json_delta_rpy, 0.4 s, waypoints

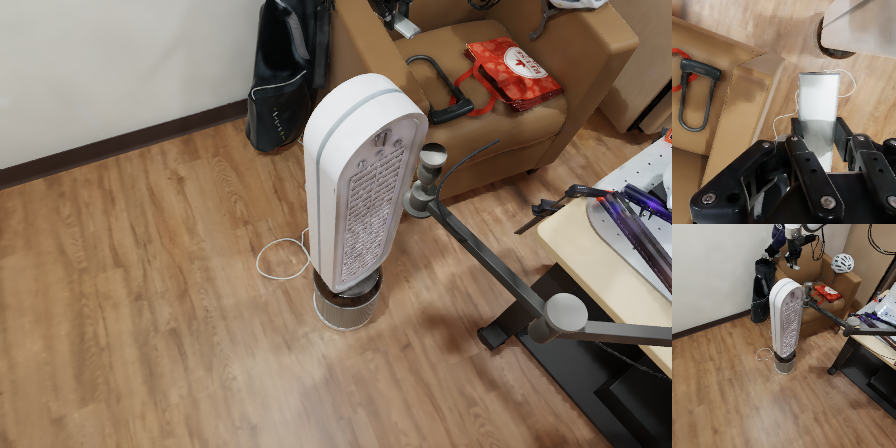R 540 429 350, -1 -7 -100, -11 99 -7, 31. Camera 13 938 946, 37 -27 -89, -57 -82 1

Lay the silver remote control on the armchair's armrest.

{"arm": {"position": {"x": 63.7, "y": -93.0, "z": -111.0}, "rotation": {"roll": 2.7, "pitch": 0.0, "yaw": -9.7}, "grip": 0.01}}
